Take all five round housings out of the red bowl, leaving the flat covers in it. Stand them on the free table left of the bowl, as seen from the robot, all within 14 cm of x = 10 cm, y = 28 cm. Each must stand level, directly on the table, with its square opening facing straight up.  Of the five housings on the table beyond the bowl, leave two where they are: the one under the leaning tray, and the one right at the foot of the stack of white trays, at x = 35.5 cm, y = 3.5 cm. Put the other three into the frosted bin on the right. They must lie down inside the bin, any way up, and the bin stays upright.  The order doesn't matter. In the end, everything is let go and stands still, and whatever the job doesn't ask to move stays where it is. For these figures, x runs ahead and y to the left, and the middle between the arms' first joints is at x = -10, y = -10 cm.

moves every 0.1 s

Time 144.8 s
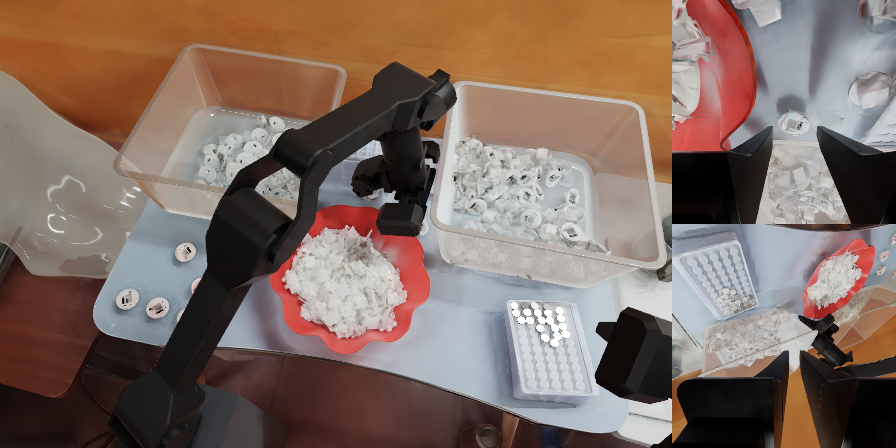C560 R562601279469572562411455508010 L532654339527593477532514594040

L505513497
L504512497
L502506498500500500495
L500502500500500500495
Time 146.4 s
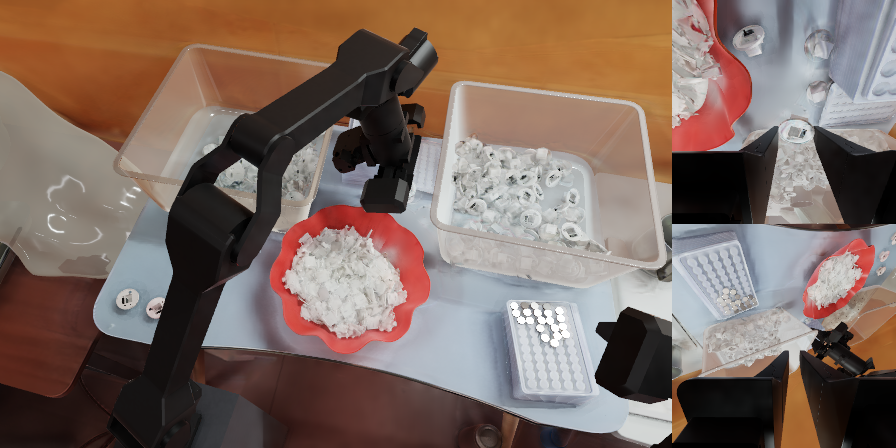C560 R562601279469572562411455508010 L526641347533594492526499597031

L489467513516501496500
L503476501516509498500
L511481495516513499500
L510480496516513499500
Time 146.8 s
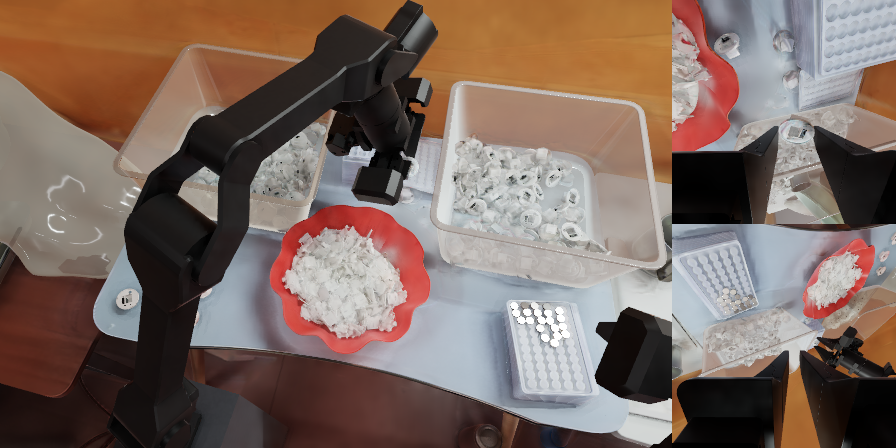C560 R562601279469572562411455508010 L526629349539591511534475591031

L510479497516513499500
L510480496516513499500
L510480496516513499500
L510480496516512500500
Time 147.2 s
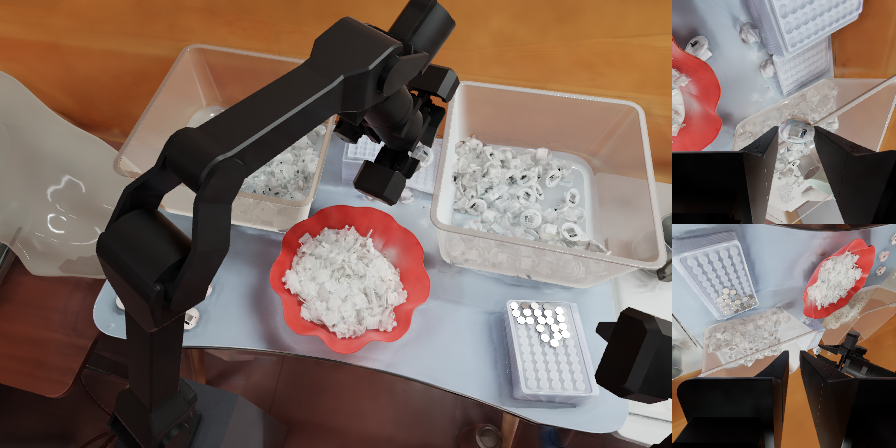C560 R562601279469572562411455508010 L530621348544587522549456575031

L511480496516513500500
L510479496516513499500
L510480496515513499500
L510479496516512499500
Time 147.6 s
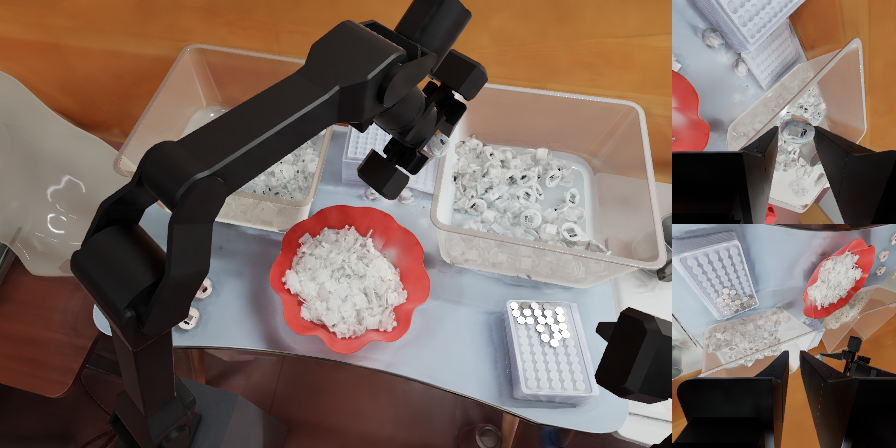C560 R562601279469572562411455508010 L534613347551580532560441554031

L510480495516513499500
L510479496516513499500
L511479495515513499500
L511479495516512499500
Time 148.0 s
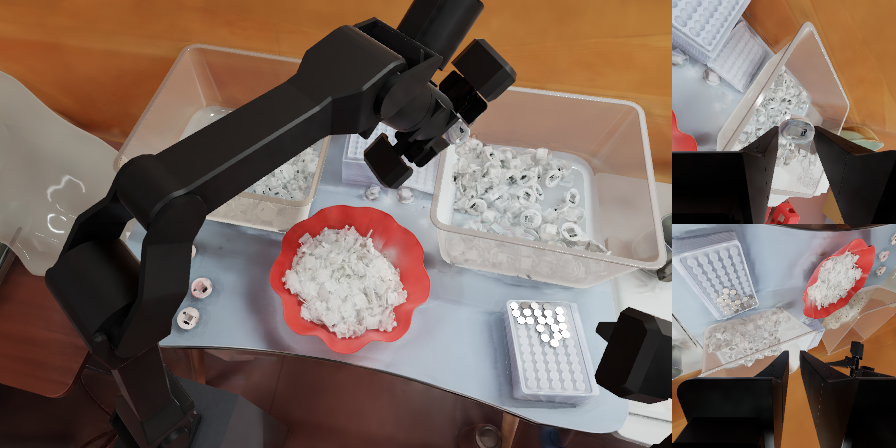C560 R562601279469572562411455508010 L538607345557573537566432532031

L511480495516513499500
L510480495516513499500
L510479495515513499500
L510479495516512499500
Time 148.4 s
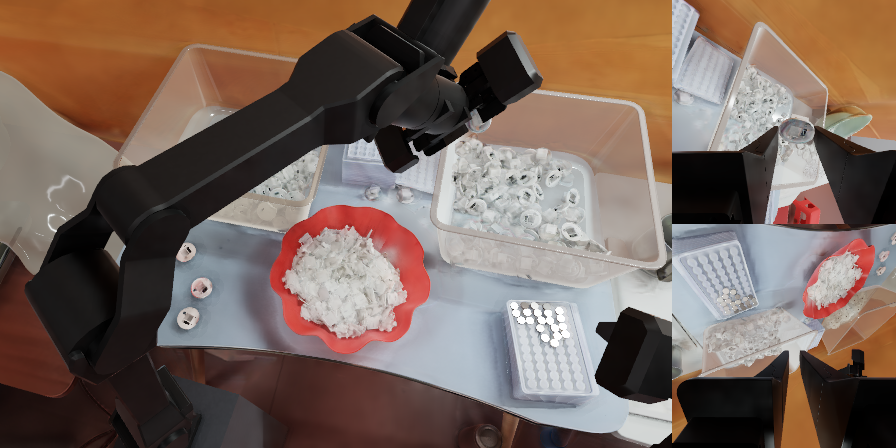C560 R562601279469572562411455508010 L543598344567562541568426501031

L511479495516513499500
L511479495516513499500
L511479494515513499500
L510479495516512499500
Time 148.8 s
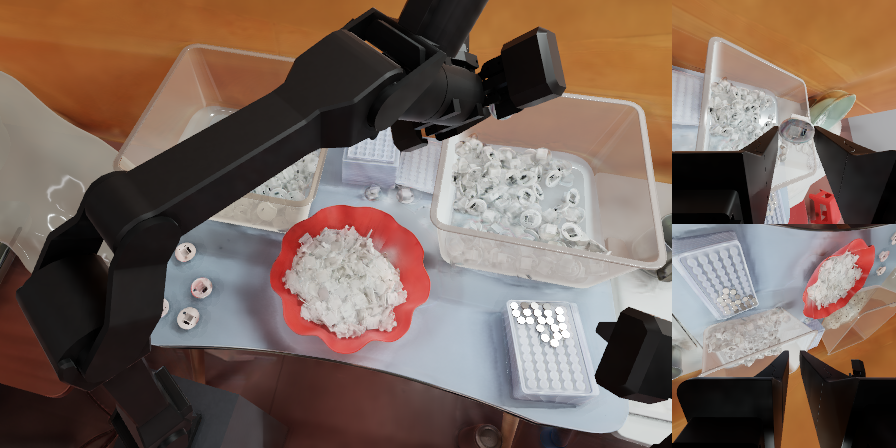C560 R562601279469572562411455508010 L548590342576552540564428473031

L510478495516513499500
L511479494516513499500
L506487496510508499500
L502496499503502500500
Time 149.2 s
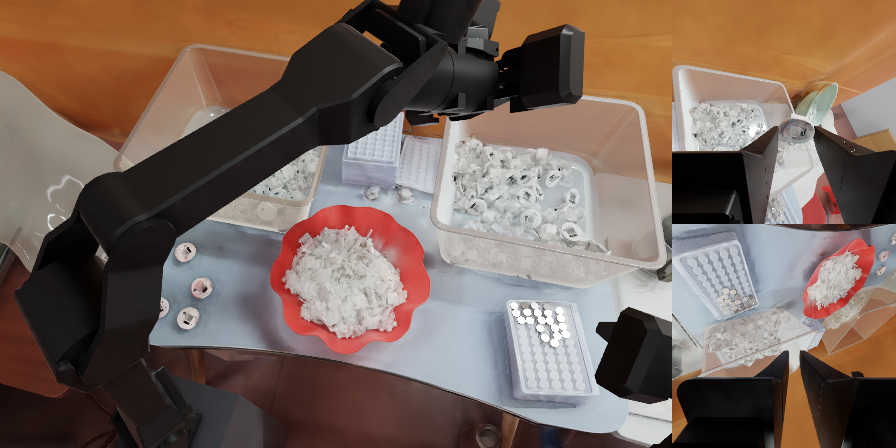C560 R562601279469572562411455508010 L551584340582544536557433452031

hold
hold
hold
hold
L504502501501501501500
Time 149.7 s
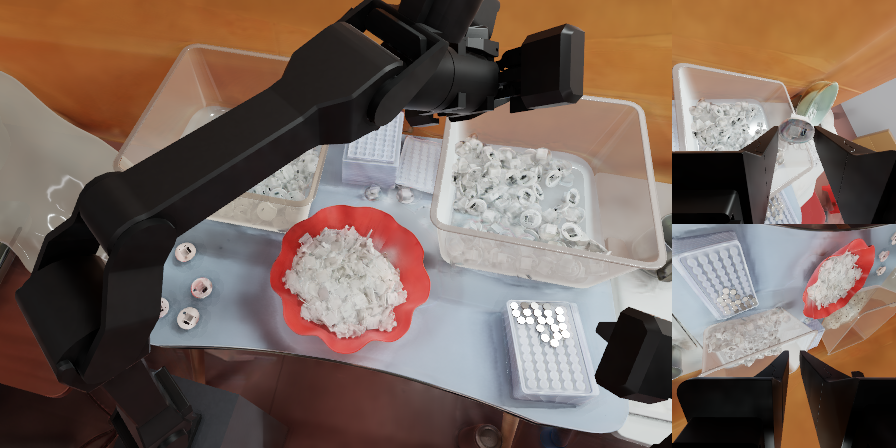C560 R562601279469572562411455508010 L551584340582545536557433453031

L512510505504504503500
L524523510508507507500
L534537515511510510500
L541548516514513511500
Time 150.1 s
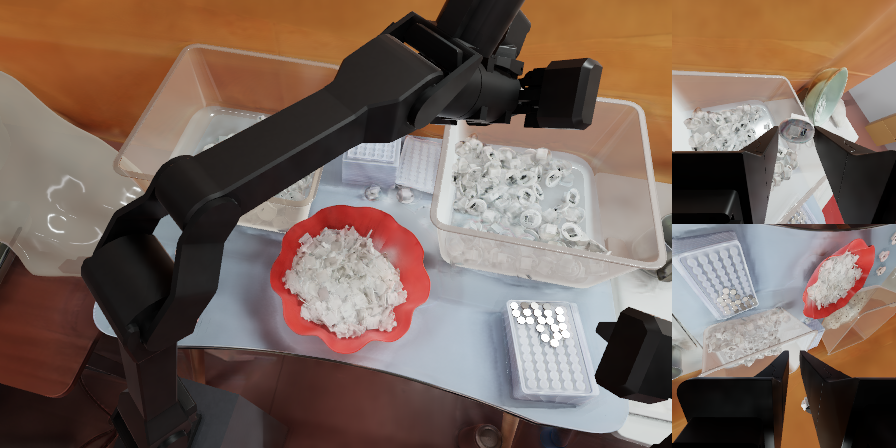C560 R562601279469572562411455508010 L561595345581549533557445440031

L545558516516515512500
L546566514517517513500
L544571510517517513500
L540571506516517512500
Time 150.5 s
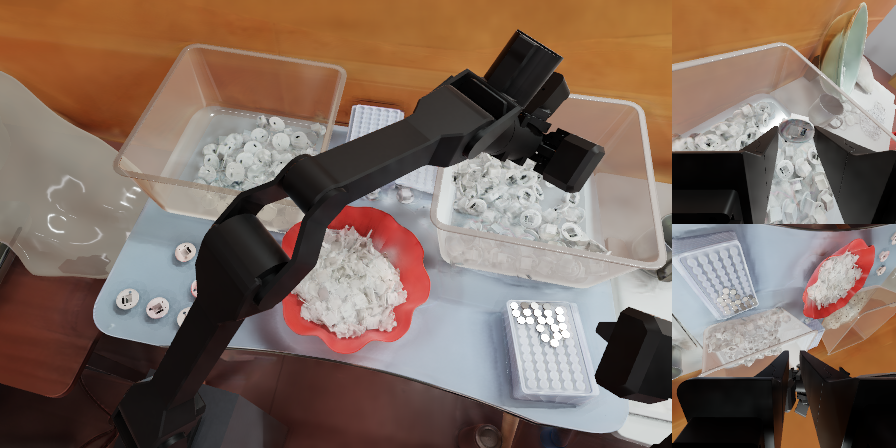C560 R562601279469572562411455508010 L576619349579555526549467419031

L534569503515516511500
L526561500513514509500
L518546499510511506500
L511529499505507504500
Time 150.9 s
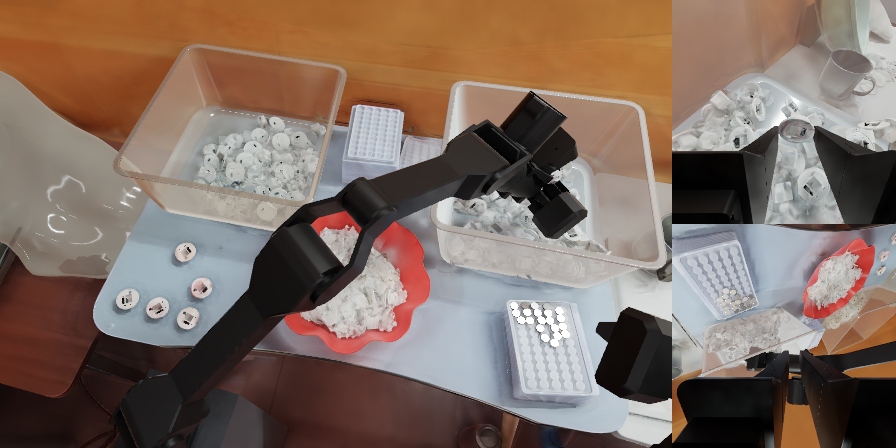C560 R562601279469572562411455508010 L587644348577561519533488406031

L504511500502503501500
hold
hold
hold
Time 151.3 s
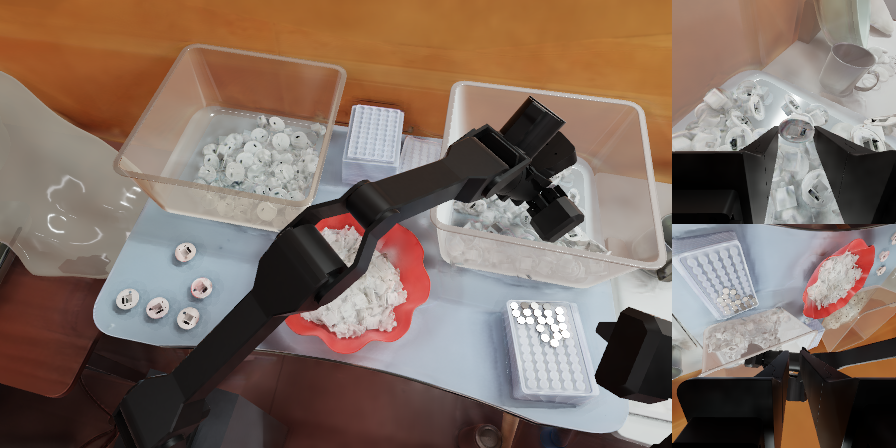C560 R562601279469572562411455508010 L588647348577561518531489405031

hold
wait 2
L500500500500499500514
L500500500500500500510
hold
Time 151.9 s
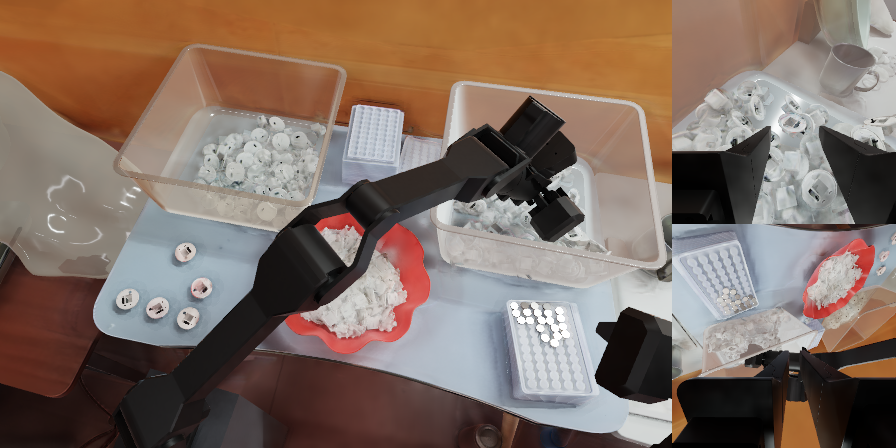C560 R562601279469572562411455508010 L588647349577561518531489406041

hold
hold
hold
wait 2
L492480502499496498492
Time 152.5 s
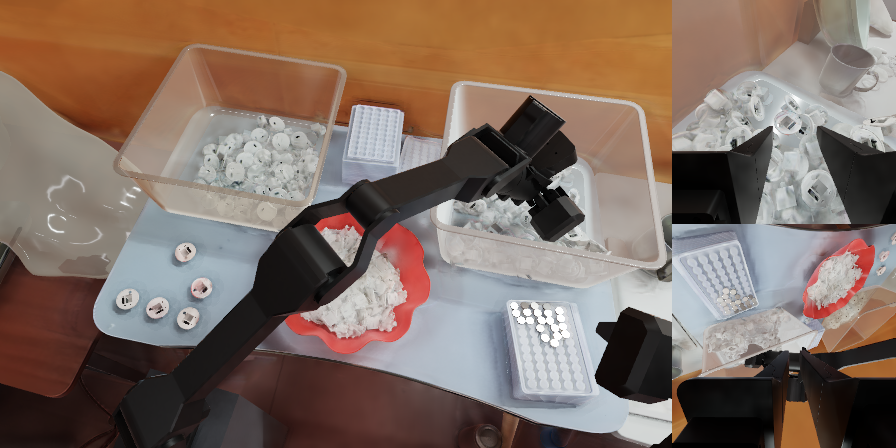C560 R562601279469572562411455508010 L587646348577561518531489406037

L484460503497492495492
L480449504497491494491
L479448504497491494494
L479451504497491494474
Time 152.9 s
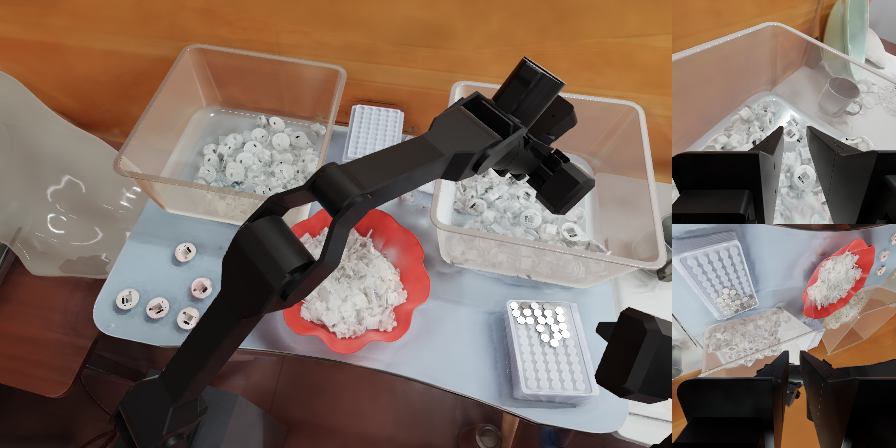C560 R562601279469572562411455508010 L580627350579556526541483411017

L479451504496491494479
L480451504496492494488
L480450504497491494500
L480450503497491494500
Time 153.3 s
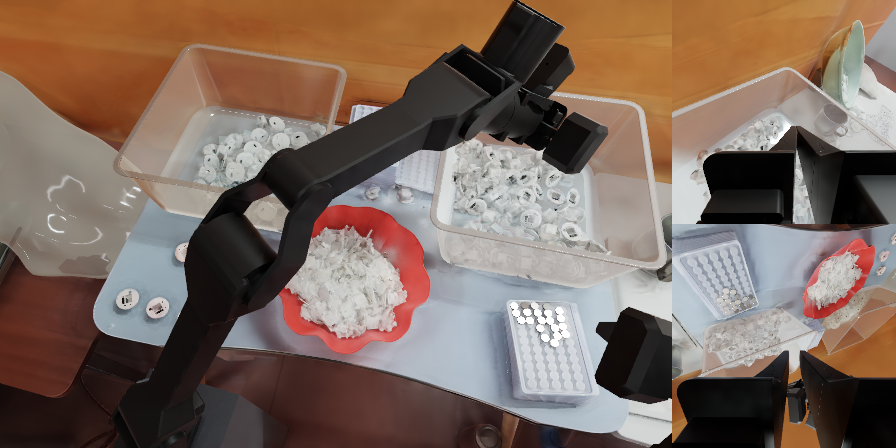C560 R562601279469572562411455508010 L573607353579551533551475418000

L479450504497491494500
L487470502479484487500
L495490501461478480500
L500501500452474476500
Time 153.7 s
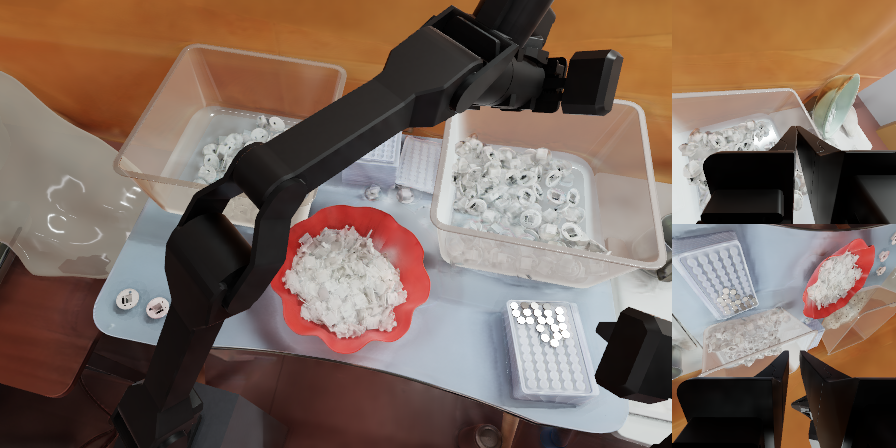C560 R562601279469572562411455508010 L569597354579548538561440449000

L500501500453474477500
L500500499453475477500
L500499500453475476500
L500499499472485486500
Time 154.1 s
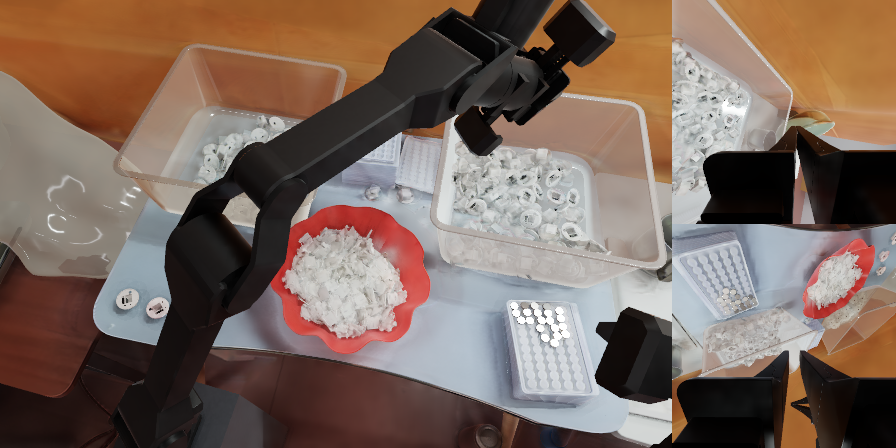C560 R562601279469572562411455508010 L569597354579548537545413518000

L500499499491495496500
L500499500
hold
hold
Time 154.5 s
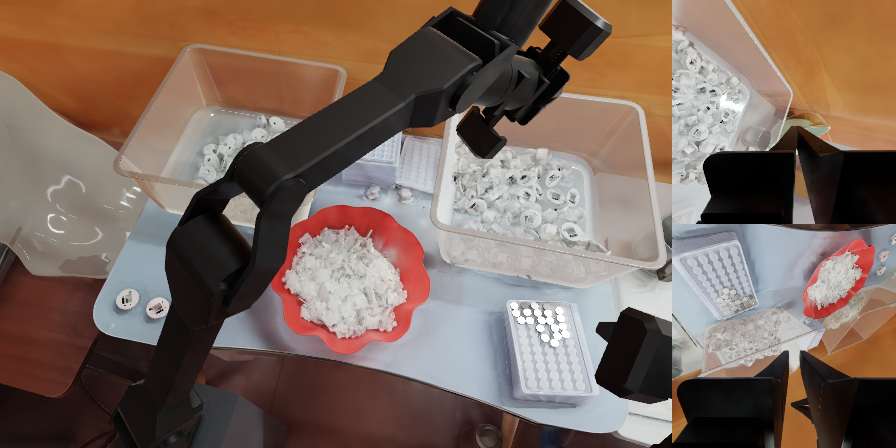C560 R562601279469572562411455508010 L569597354579549537544413521000

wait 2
L490508505496496501500
L464532516485487506500
L434555524473477511500
L413566521466470514500
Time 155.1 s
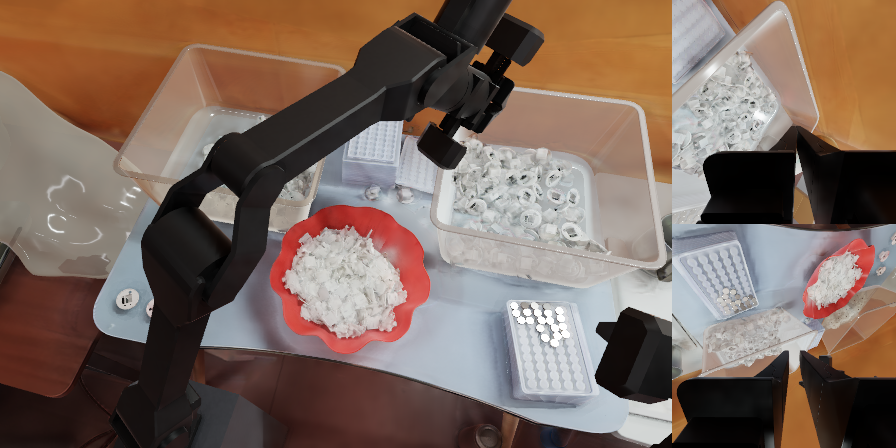C560 R562601279469572562411455508010 L550611360564566539545426551000

L415559511469470513500
L441537502479479508500
L475515499491491503500
L496503499
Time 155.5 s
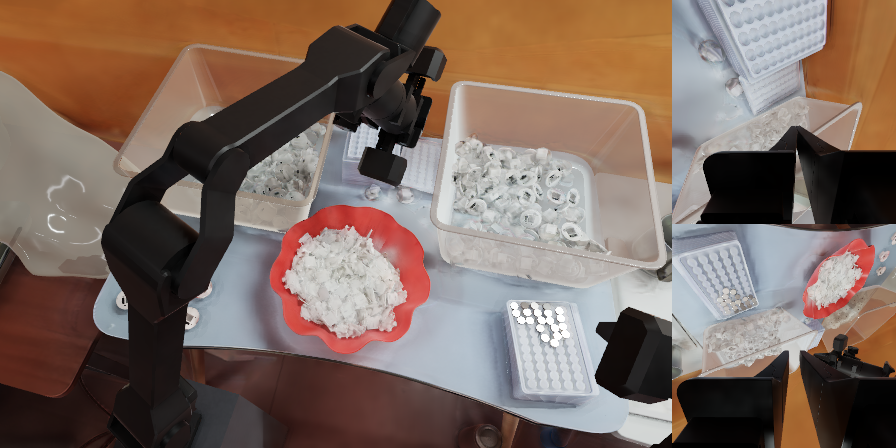C560 R562601279469572562411455508010 L530623361547581535535446577000

hold
hold
hold
hold
L500506499497498501500
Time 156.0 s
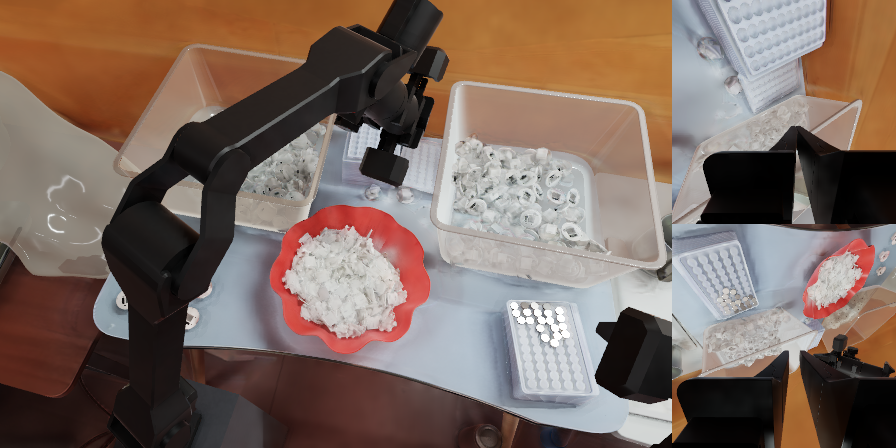C560 R562601279469572562411455508010 L531623361547581535535446577000

L501523497490492504500
L500541494482484507500
L499554490478478511500
L496555488478477513500
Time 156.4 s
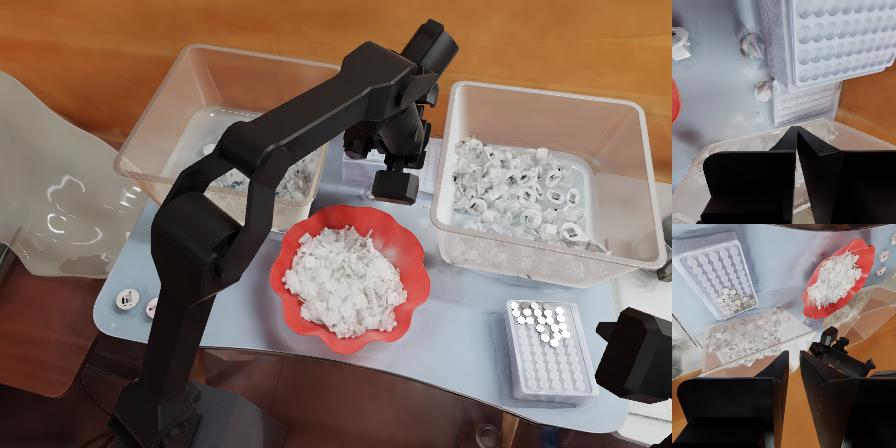C560 R562601279469572562411455508010 L530640357529593523520470593000

L495547488482480513500
L496530491489487509500
L498512497497494504500
hold
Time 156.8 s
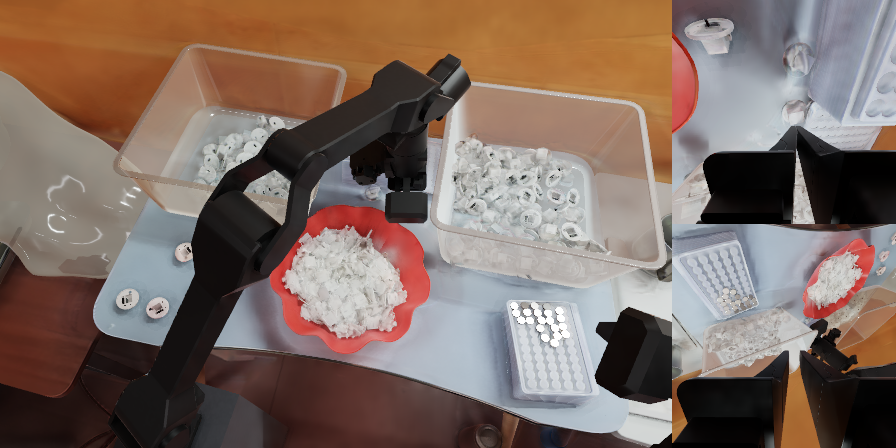C560 R562601279469572562411455508010 L529650354516598514508484598000

hold
hold
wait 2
L500502500
L501504500
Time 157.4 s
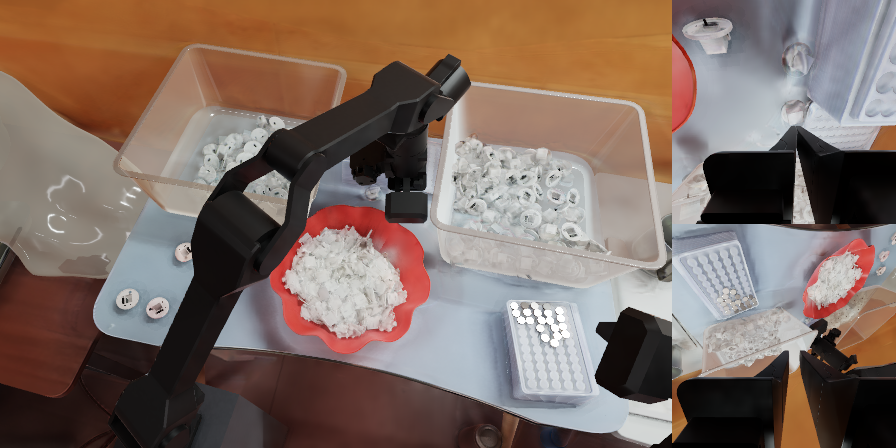C560 R562601279469572562411455508010 L529650354516598515508484598000

L501505501
L501505501
L501504500
L500503500
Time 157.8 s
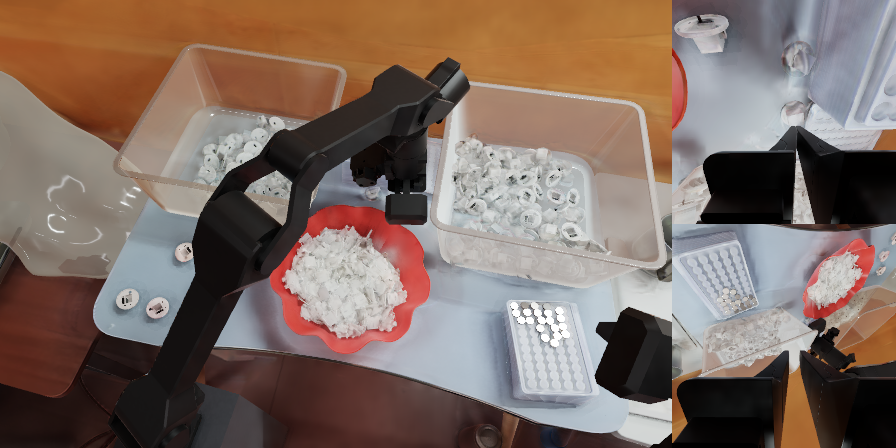C560 R562601279469572562411455508010 L529652355516598515508484598000

L500504501
L501505501499500500500
L501505501
L502503501
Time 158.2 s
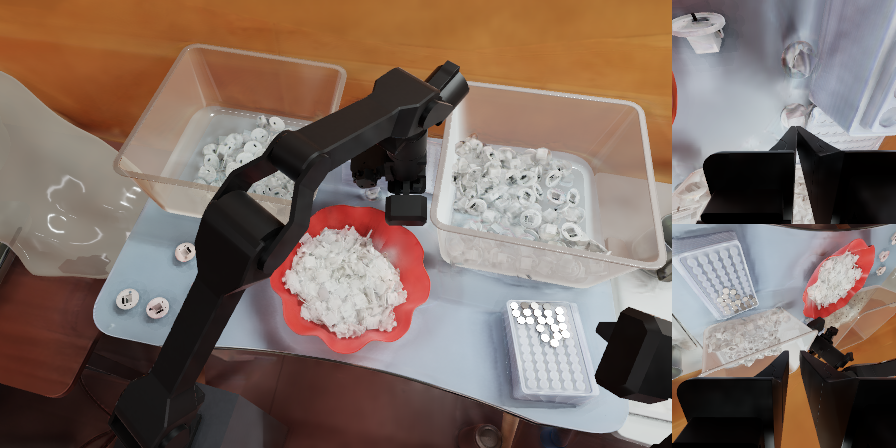C560 R562601279469572562411455508010 L529653355515598514508484598000

L501503501
L501504501
L501505501
L501505501
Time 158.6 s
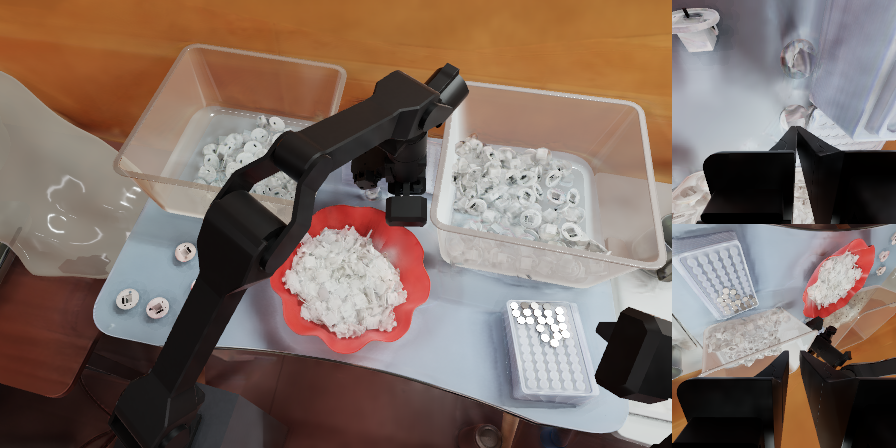C560 R562601279469572562411455508010 L529655355516598515508484598000

L501503500
L500504500
L500504500
L500505500
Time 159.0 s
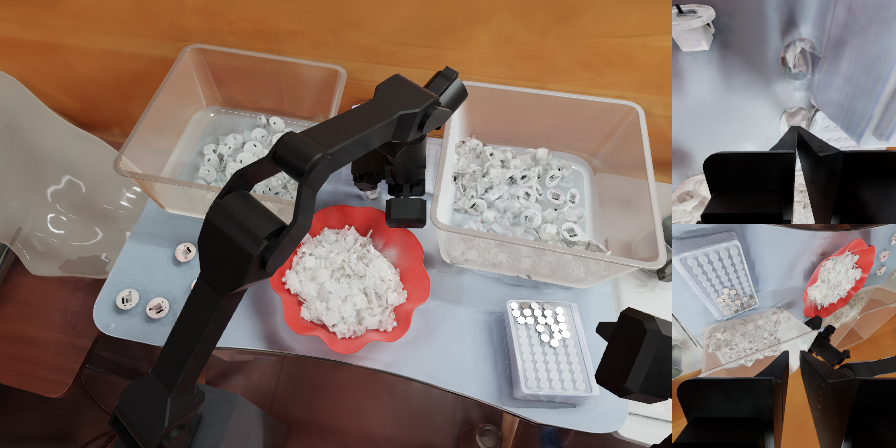C560 R562601279469572562411455508010 L530656355516598515508484598000

L501505500
L500500500
L500500500
hold
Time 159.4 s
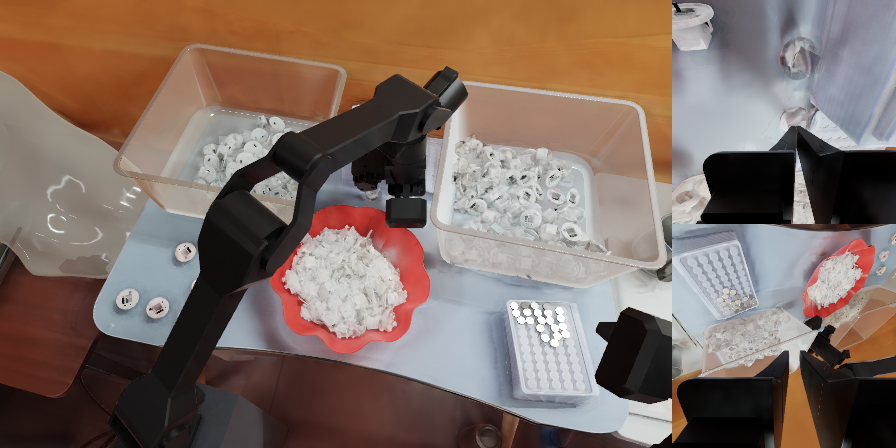C560 R562601279469572562411455508010 L530656355516598515507484598000

hold
hold
L498501498
L496502495
L495502495
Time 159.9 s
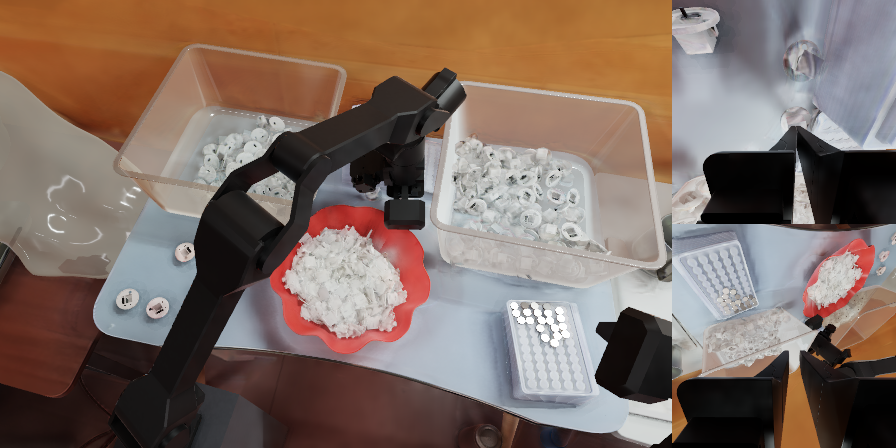C560 R562601279469572562411455508010 L529656355516598515507484598000

L495502495
L495502496
L496502496
L496502495
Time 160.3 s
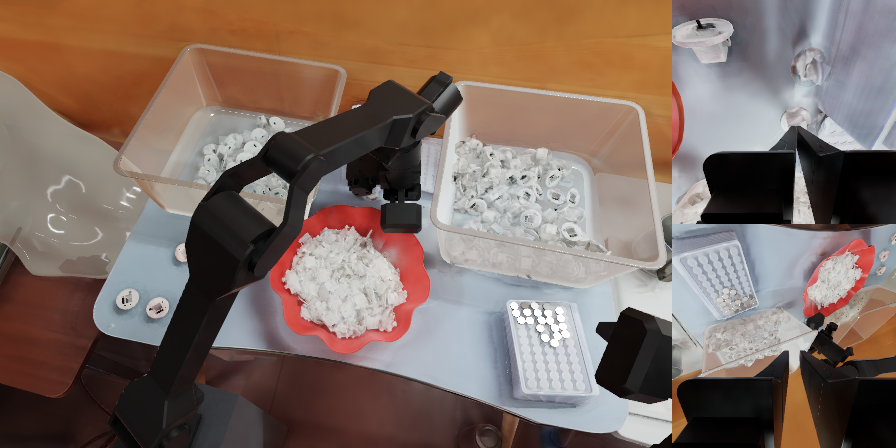C560 R562601279469572562411455508010 L527656353516598515507483598000

L496502496
L496502496
L497502496
L497502496
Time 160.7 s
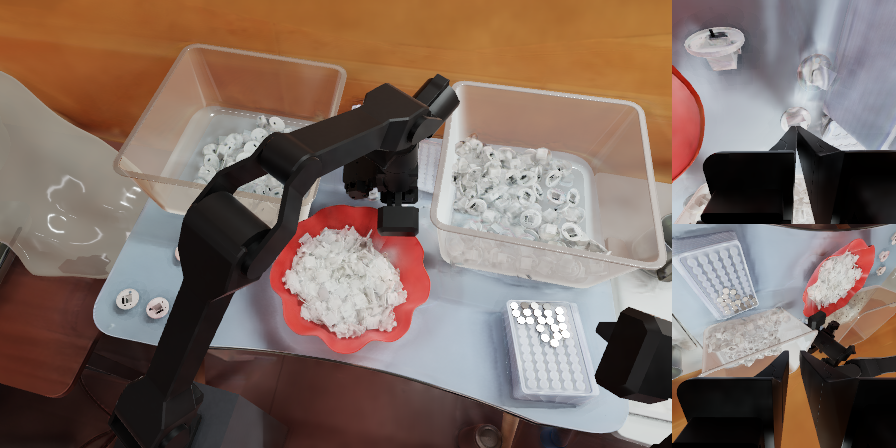C560 R562601279469572562411455508010 L526656352516597515507483598000

L496502497
L496501496
L496501496
L496502496
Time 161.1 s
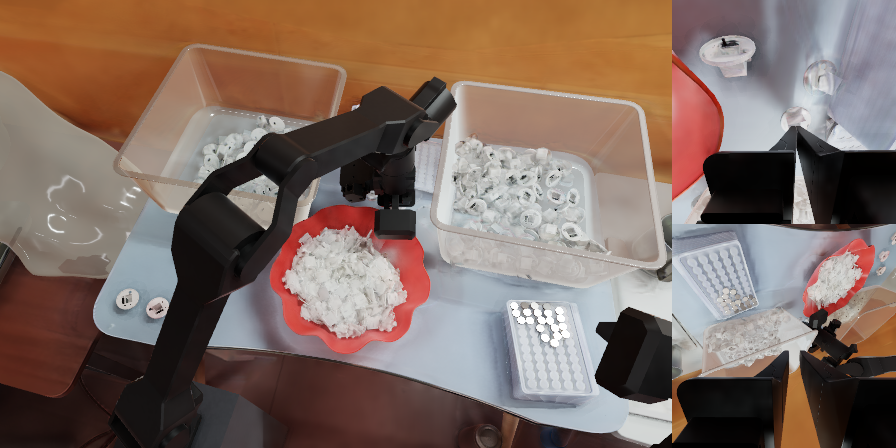C560 R562601279469572562411455508010 L525656351516598515507484598000

L497502496
L498502498
hold
hold
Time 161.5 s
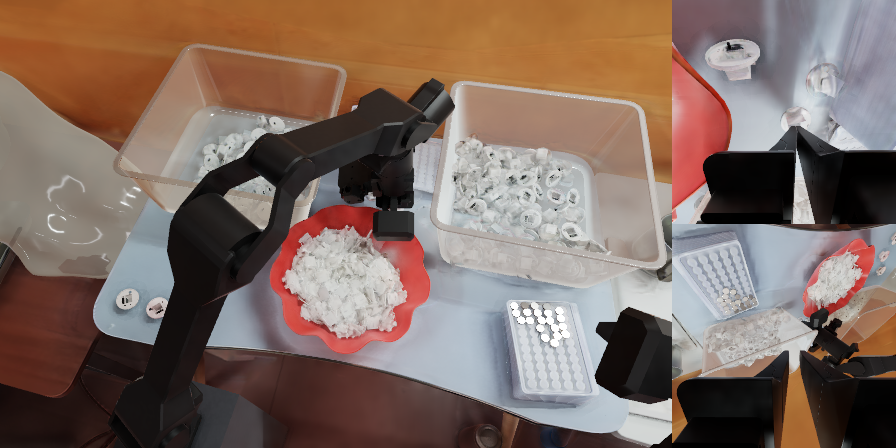C560 R562601279469572562411455508010 L525656350516597515507483598000

hold
L500500500
hold
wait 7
L500495500
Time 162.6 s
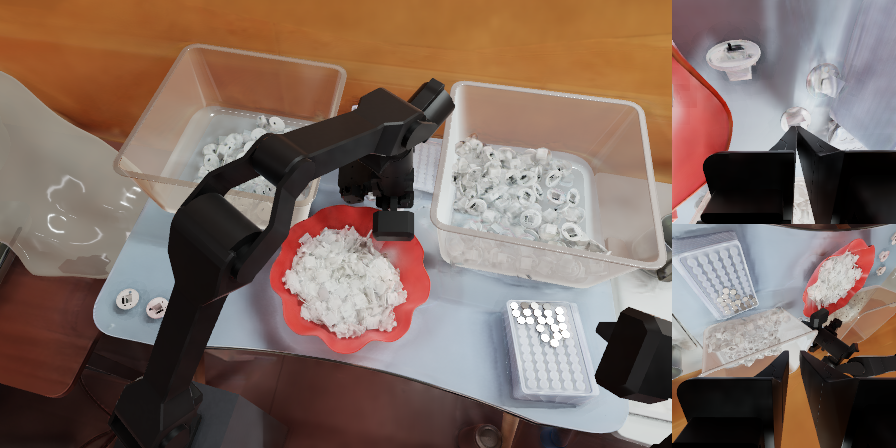C560 R562601279469572562411455508010 L524656350516598515507484598000

L500489499
L499486501496499505524
L498486502493497511524
L498489502496497508520
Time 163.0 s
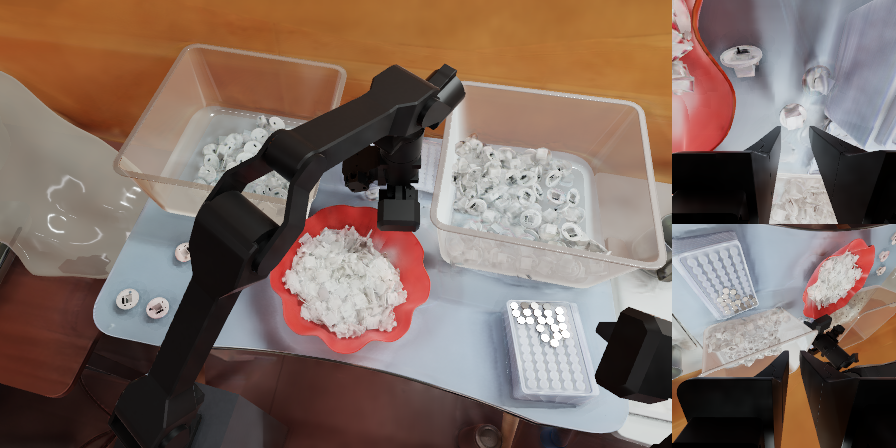C560 R562601279469572562411455508010 L524652350507599508507491599026

L499496501499498502500
L501499502
hold
L501498501
